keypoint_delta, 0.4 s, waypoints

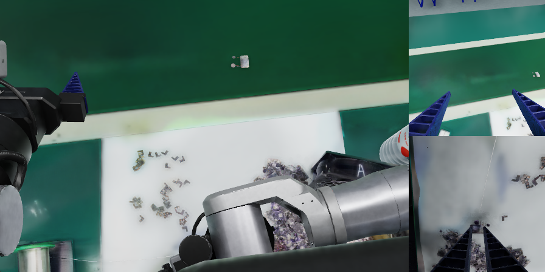R 57 880 46, 0 100 0, -38 0 93, 21. L -230 657 259, 4 60 80, 100 -3 -3, 103. Camera 906, 0 97 26, 100 0 0

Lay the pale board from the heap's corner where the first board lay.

R499508492493500517509500479
